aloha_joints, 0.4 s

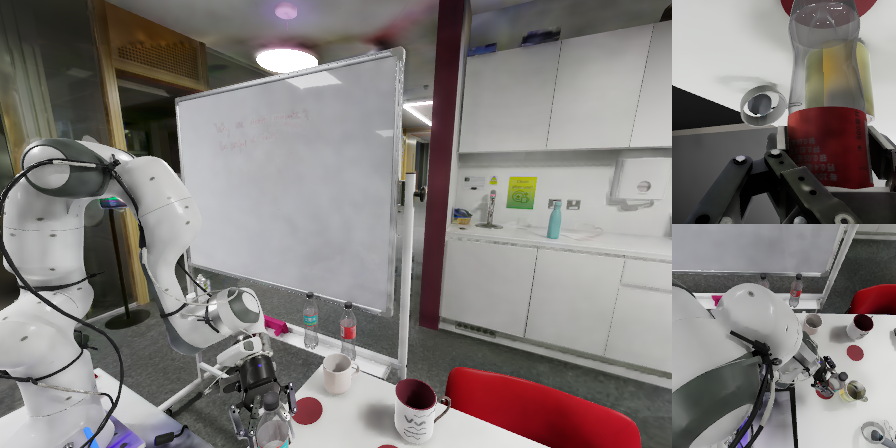R joints -38 10 -17 -146 -91 134 146, 159 -468 133, -43 -69 -58, 86 -51 -4, 60. Camera -166 -787 668, 86 47 -20, 48 -88 0
[-0.666, 0.171, -0.291, -2.551, -1.588, 2.340, 2.546, 0.67]

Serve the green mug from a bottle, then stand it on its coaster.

[-0.665, 0.179, -0.291, -2.546, -1.598, 2.349, 2.549, 0.22]
